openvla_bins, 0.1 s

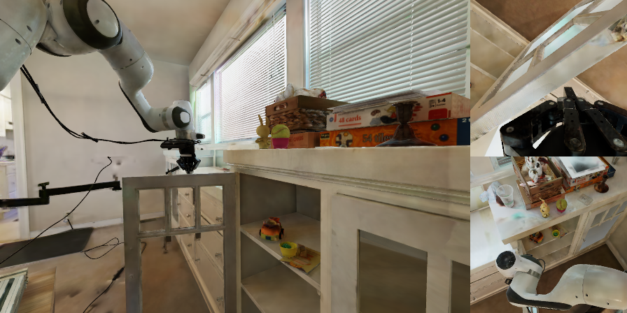R -214 94 904, 8 99 15, -90 1 43, 0. Camera 388, -2 -100 -4

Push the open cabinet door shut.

128 128 128 128 128 128 1
